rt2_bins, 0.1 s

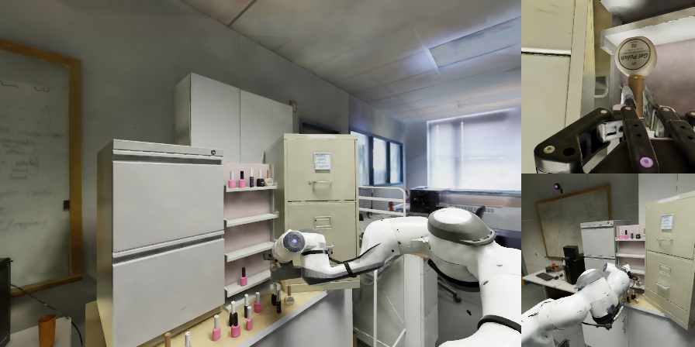R 760 -218 179, 75 -44 -50, 50 87 -1, 16. Camera 35 452 573, 77 -63 1, -63 -77 -1

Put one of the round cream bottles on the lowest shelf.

0 134 125 124 128 128 128 255
